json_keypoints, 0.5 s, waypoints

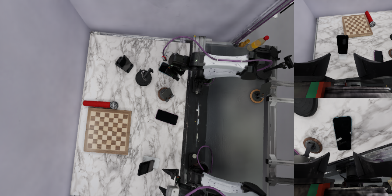R 165 -322 84, 33 -12 -94, -43 -90 -4, 86. L 227 288 241, 92 -10 -38, -11 -99 -1, 87. Camera 333 -54 1054, 1 -8 -100, -100 -8 0
{"right": {"points": [125.0, -308.5, 196.1, 187.5, -274.2, 85.9, 142.2, -370.3, 81.6]}, "left": {"points": [116.1, 299.2, 286.4, 220.8, 234.6, 240.4, 232.3, 340.8, 241.4]}}

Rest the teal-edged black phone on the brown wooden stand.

{"right": {"points": [113.5, -310.8, 166.7, 164.5, -272.9, 51.7, 126.0, -372.7, 51.5]}, "left": {"points": [116.0, 299.2, 286.4, 220.8, 234.7, 240.3, 232.2, 340.8, 241.4]}}
